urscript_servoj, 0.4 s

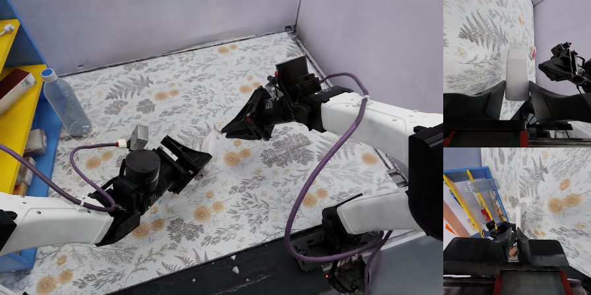R joints 7 70 38 -12 -34 62, 282 -148 137, 52 62 -59, -38 -45 -81, 13. L joints -56 95 34 40 -9 -69, 246 -62 95, 66 -66 -35, -7 -52 85, 54. Camera -137 3 702, 55 -17 -82, -31 -95 0
servoj([0.1149, 1.2264, 0.6609, -0.2073, -0.5926, 1.0839]) # right
rq_move(217) # right
servoj([-0.9800, 1.6634, 0.5952, 0.7019, -0.1656, -1.2073]) # left
rq_move(89) # left

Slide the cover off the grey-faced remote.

servoj([0.2640, 1.3942, 0.9324, -0.5520, -0.3539, 0.8543]) # right
rq_move(219) # right
servoj([-1.0945, 1.7027, 0.6673, 0.5795, -0.4098, -0.8780]) # left
rq_move(135) # left
